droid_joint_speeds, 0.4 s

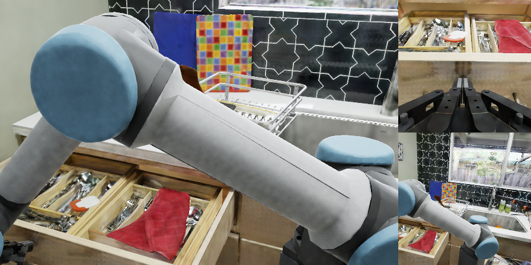R joints -135 -30 79 -115 -143 119, 512 418 160, 39 -74 -55, -88 -47 0, 1. Camera -221 538 749, 68 -60 -43, -66 -75 0

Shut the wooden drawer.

[-0.11, -0.04, 0.15, -0.25, -0.04, -0.18, 1.00]
